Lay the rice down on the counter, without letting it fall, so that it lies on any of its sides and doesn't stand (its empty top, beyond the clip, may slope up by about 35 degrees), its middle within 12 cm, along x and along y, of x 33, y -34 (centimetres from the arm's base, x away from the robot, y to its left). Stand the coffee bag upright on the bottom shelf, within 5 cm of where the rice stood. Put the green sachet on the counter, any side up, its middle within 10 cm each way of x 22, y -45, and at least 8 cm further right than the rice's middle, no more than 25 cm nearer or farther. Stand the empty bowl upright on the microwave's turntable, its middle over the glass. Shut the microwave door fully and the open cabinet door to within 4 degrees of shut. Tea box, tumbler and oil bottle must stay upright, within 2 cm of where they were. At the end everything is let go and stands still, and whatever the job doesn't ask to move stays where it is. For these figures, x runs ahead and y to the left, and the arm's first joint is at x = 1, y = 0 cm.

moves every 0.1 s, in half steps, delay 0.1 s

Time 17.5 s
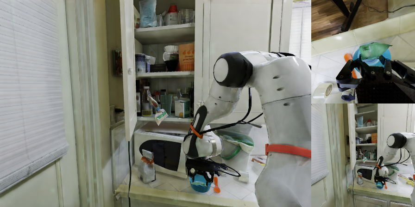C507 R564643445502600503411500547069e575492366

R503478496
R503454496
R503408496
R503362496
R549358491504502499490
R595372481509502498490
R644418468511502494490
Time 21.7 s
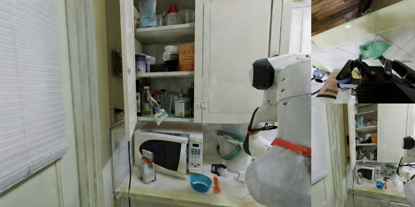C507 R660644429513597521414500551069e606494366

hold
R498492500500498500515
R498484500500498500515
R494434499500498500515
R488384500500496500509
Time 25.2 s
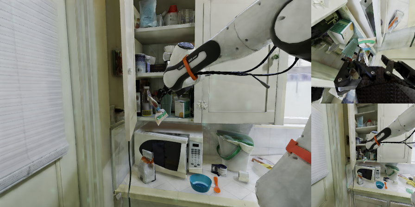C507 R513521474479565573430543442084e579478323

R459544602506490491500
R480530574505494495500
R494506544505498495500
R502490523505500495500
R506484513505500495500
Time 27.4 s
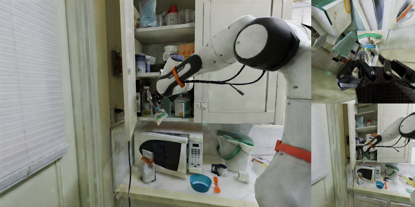C507 R506530492474565572435543438065e574482344

R477538559504496503500
R478530553506496501500
R483514537506496501500
R487502524506498501500
R491494515506498501500
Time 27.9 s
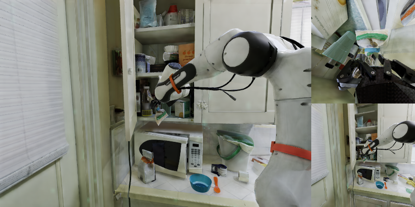C507 R503538501473566570435542436065e572485353

R493492507506498501500
R495492505
R495494503
R495496503
hold
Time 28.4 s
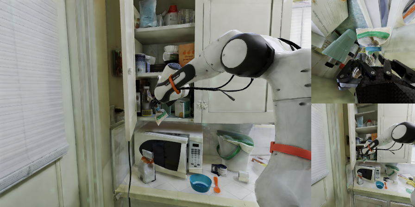C507 R502537502473565571435542437065e572486354

hold
hold
hold
hold
hold
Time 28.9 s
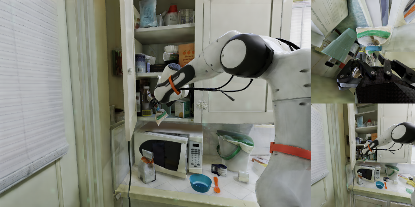C507 R502537502472564572435543437065e572486354

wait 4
R502502498500500500460
R502502498500500500460
R502500498500500500460
R502502498500500500460
R502502498500500500460
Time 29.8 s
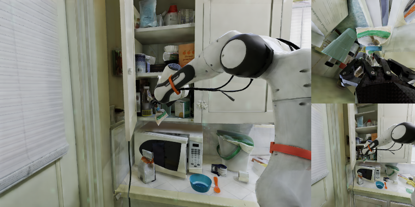C507 R502537502472564572435543437039e572486355

R502502498500500500466
R502502498500500500474
R503502496500500500477
R503502496500500500477
R503502496500500500477
hold
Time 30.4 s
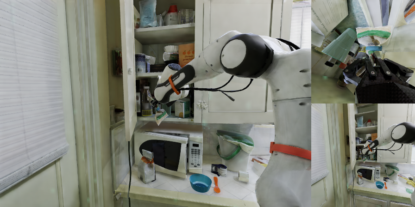C507 R502537502472564572435543437023e572486354

hold
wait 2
R507478485
R511454474
R530446424
R547442379
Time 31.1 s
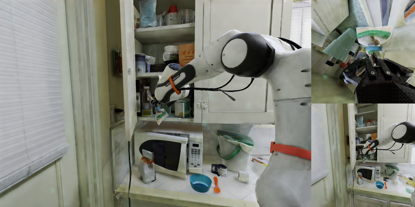C507 R503536501472563572435543437023e572485352

R572460343488506498490
R594476322480512496490
R621506331464522495490
R638528349454530495490
R647546377446538496490
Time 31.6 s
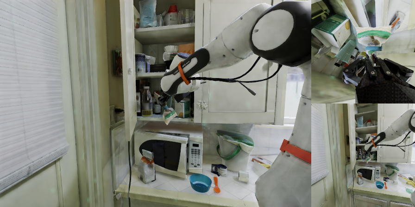C507 R516533478478571567432538437023e578479331

R642552402444542496490
R637566420444544496490
R633574431446546496490
R629588443452544493490
R627598451457542490490
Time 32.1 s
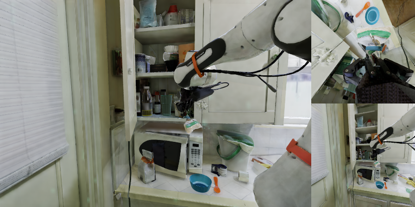C507 R546547460497591541419522445023e581478319

R621608460464540485490
R620616469471536482490
R614622479477534479490
R611626484482530478490
R605628491486528475490
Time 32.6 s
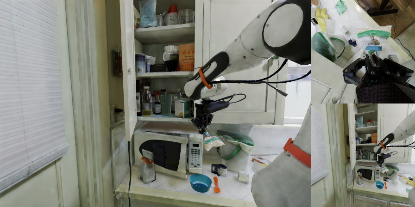C507 R570571451513597518411519459023e581478324

R602630501492526476490
R599634506495524475490
R598636508497522475490
R600636510499522475490
R599638512499522475490
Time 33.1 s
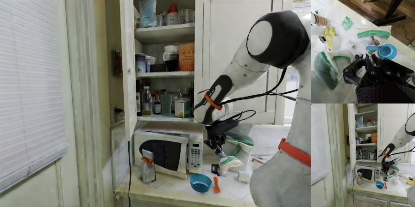C507 R591598446531595507410531470023e582480337

R601638515499522475490
R601640517499522475490
R569598523501516482490
R539554532502510488490
R517512542505506493490
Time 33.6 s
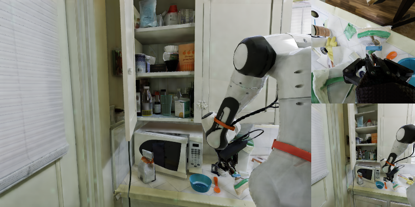C507 R608624441544590499412542477023e584485354

R506486546507504495490
R504478543507504495490
R505480538507504495490
R505486529505504495490
R503494515
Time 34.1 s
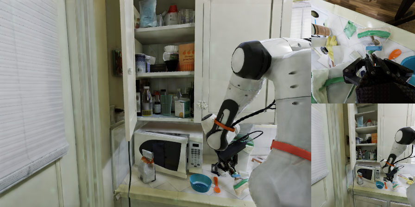C507 R609624445545590501412544479023e585486357

R501500504
R500504498
R498504498
hold
hold
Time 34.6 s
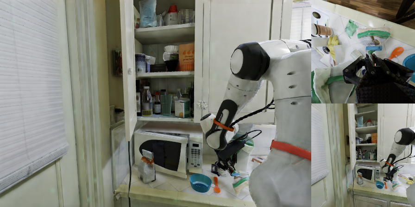C507 R609624447546589500413545481023e585487359

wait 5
R498516498499498504490
R498534500497498506490
R498550500497498507490
R498562502496498509490
R499560508498498510490
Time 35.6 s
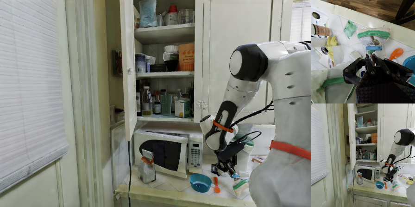C507 R609627446546589499413545480023e585488360

R502552511500500508490
R504536511503500507490
R504522511503500505490
R504512511505500505490
R504508511505500505490
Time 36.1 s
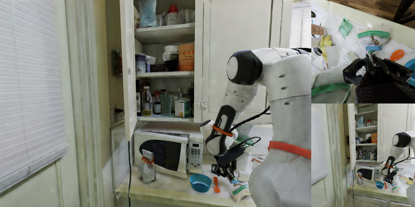C507 R608634446544590497412543479023e585491365

R504506509505500505490
R505508507
R505508505
R504506501
R500504498
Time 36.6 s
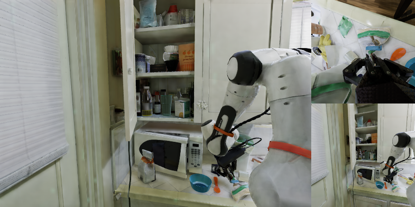C507 R609634447543590499411542480023e586491365

hold
R498502498
R498502498
R498502498
R498502498
R499502496
R499502496
R499502496
R499502496
R499500496498500500540
R497498495498500500540
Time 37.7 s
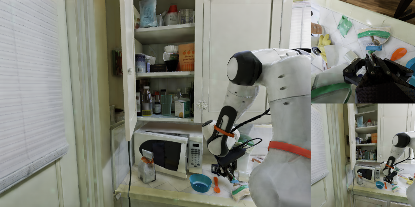C507 R609634447542591499411541480023e586491365

R482464497498500500540
R465428500500500500540
R438396495503496507540
R416372482504492511539
R390374457509482526531
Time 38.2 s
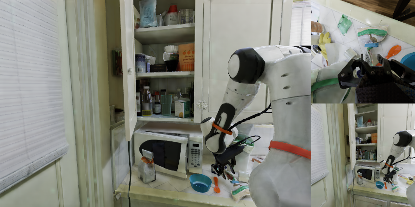C507 R604629449540592502411539479062e585489361

R372384433513474537522
R362398419518468546513
R360408413521464551500
R355416416525462553500
R354420422527462554500
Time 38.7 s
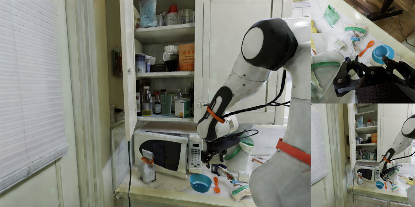C507 R580612442514598515408518466089e582480338

R349426437527460554500
R347432449526460556500
R339440468526458556500
R336446484528458556500
R329456501528456556500
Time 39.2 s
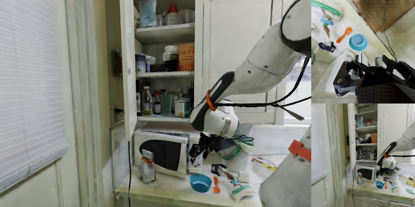C507 R553600434475592530416495445089e588478321

R324462514526456556500
R319464531527454554500
R314460551531454555500
R312466571537460554500
R315472587541466552500
